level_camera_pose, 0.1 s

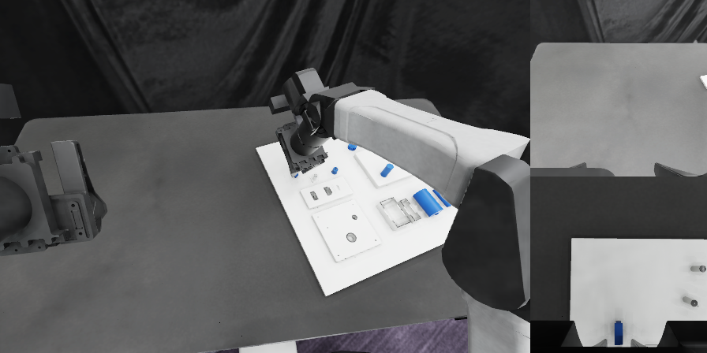R 98 501 339, -13 93 35, 93 -1 37, 26. L -233 305 135, -11 68 72, 99 1 15, 74. Camera 536, 3 84 54, 100 -4 0
R525625335487593535593499537026 L442576284489568572599501515074

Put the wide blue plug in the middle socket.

R524625337486592537593499537026
